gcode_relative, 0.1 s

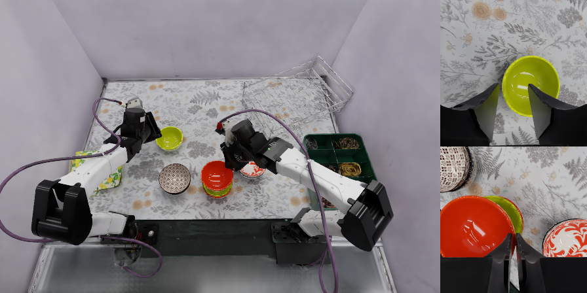R 212 -49 149, 33 56 -76, 69 -69 -22, 5. L 369 241 121, 78 3 -62, 21 -95 23, 39. Camera -127 -29 888, 48 1 -88, -1 -100 -1

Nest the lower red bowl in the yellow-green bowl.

T1 G91 G1 X-0.6 Y0.3 Z-4.9 A-0.6 B-0.2 C0.6 S0.0
T2 G91 G1 X-0.7 Y1.3 Z-5.3 A0.1 B0.3 C0.1 S40.1
